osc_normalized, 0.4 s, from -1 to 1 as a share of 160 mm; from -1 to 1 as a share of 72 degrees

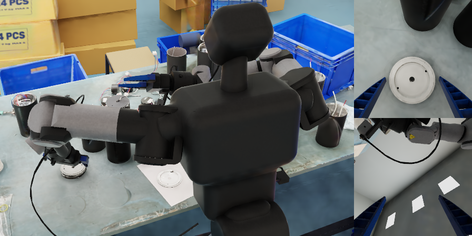R 414 203 360, 8 98 16, -75 -4 66, 102. L 422 428 38, 41 -23 -88, -50 -87 0, 101. Camera -860 464 1163, 76 -27 -60, -33 -94 0

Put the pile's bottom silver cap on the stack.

[0.028, -0.071, 0.222, 0.000, 0.000, 0.000, -1.00, -0.276, -0.095, 0.279, -0.038, -0.003, -0.147, -1.00]
